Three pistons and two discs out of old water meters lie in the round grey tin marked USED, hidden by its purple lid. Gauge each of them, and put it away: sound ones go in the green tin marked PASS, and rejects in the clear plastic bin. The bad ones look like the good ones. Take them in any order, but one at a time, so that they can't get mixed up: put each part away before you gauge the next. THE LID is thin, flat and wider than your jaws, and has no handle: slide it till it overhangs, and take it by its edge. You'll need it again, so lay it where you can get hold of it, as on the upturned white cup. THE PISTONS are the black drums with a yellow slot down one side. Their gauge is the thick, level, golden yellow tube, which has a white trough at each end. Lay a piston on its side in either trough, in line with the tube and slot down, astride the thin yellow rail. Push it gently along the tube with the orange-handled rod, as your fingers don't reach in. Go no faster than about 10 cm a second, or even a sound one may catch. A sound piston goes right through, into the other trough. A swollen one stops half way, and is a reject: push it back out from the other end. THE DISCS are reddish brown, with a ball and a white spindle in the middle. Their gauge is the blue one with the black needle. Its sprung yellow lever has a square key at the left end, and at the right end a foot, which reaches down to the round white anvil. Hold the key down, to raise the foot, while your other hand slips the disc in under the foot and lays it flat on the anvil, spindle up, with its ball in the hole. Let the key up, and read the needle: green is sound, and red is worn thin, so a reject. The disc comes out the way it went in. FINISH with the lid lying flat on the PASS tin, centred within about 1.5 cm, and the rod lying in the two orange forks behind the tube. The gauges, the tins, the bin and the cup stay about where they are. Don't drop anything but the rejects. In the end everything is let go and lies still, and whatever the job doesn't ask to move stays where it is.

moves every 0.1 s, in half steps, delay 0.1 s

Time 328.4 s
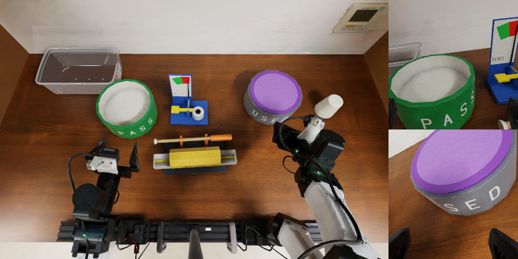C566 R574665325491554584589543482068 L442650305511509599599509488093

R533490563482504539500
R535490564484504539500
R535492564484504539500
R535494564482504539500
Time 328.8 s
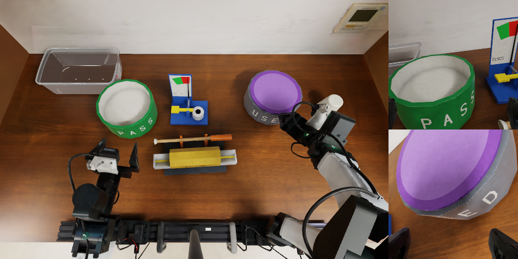C566 R580668333482564574578556471068 L442650305511509599599509488093

R537494564482506539500
R539494566482506539500
R539496566482506539500
R535500560482506539500
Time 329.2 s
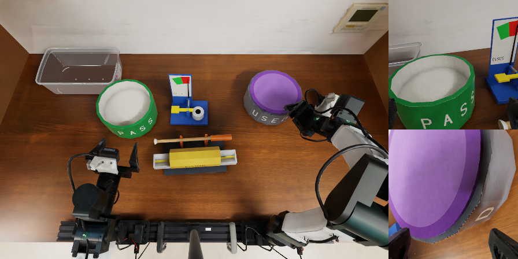C566 R585672341470571563564564458068 L442650305511509599599509488093

R531504555482506539500
R520510539484504533500
R515516529487504529500
R509506522495502518500
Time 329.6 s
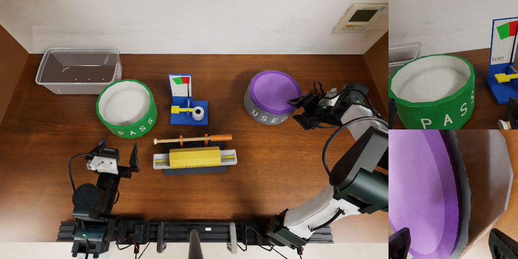C566 R589676347458574553550568446068 L442650305511509599599509488093

R509508520501502512500
R507506516504502506500
R509510516504502504500
R509512514
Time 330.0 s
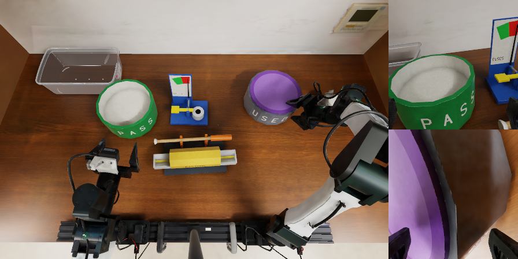C566 R589679348455573551546568443068 L442650305511509599599509488093

R506518510
R504518510
R504520508504502504500
R504522506
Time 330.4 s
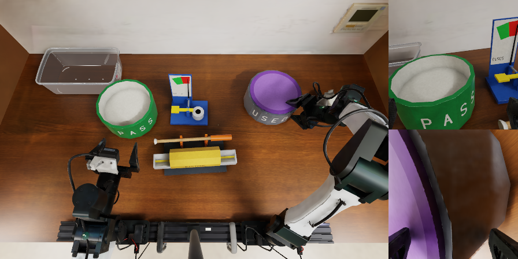C566 R590681349455573552547569445068 L442650305511509599599509488093

R500520502
R500520498496502506500
R500520498496502506500
R500518498496502506500
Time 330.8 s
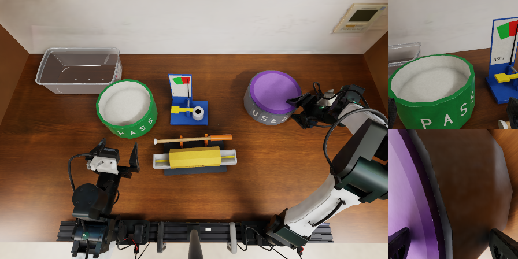C566 R590681350456571555547570447068 L442650305511509599599509488093

R500520498496502504500
R500518498496502504500
R500518498
R500518498
R502516496
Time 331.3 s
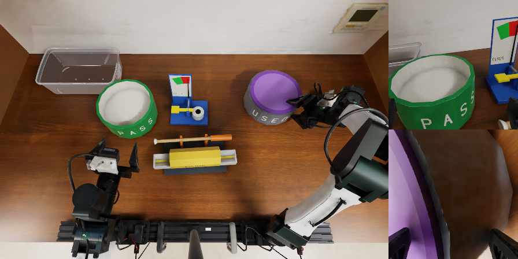C566 R591681350454569555545572447068 L442650305511509599599509488093

R502514496
R502514496
R502516496
R502514496
R502514496
R502514496
R502514496
R502514496
R502514496
R502514496
R509514488496500496500
R519514477498498496500
R523514469
R528514461498498494500
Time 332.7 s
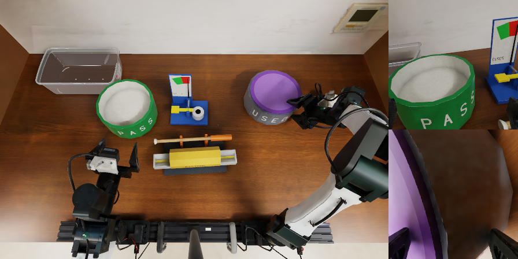C566 R591681350453568556544573448068 L442650305511509599599509488093

R534514456496500494500
R534514454492502494500
R528512463492502492500
R523510471494502490500
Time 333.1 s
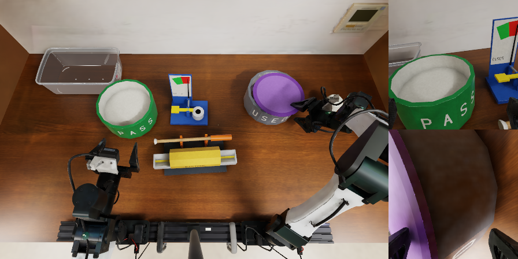C566 R594681347451566557543575449068 L442650305511509599599509488093

R517500473502500498479
R513488473510500506479
R518492467517502513488
R522498463519504519500
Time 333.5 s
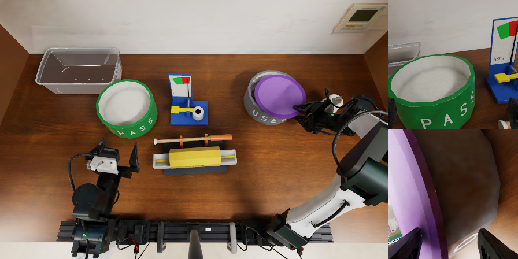C566 R594680345447560560538580453049 L442650305511509599599509488093

R519496471523504525486
R509496480525504531486
R497498488524506537492
R493504488516510545500
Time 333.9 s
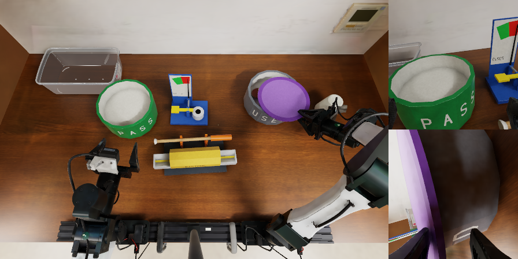C566 R597679342442546567526589462036 L442650305511509599599509488093

R489508488502512552492
R487512487487512559492
R492510492496508552495
R496508500510506544500
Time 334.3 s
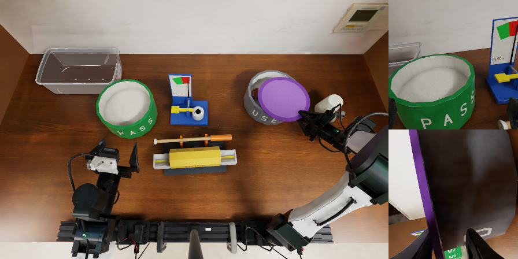C566 R596678343437524574506596474030 L442650305511509599599509488093

R496508498502504536500
R492500494492502532500
R492494496503500516500
R492490500512500505500
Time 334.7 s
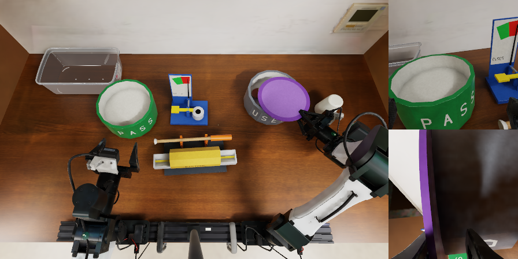C566 R596678344437507577501600492029 L442650305511509599599509488093

R492486502512498505500
R494486502501496512500
R496488502491496516500
R498484506492496510500
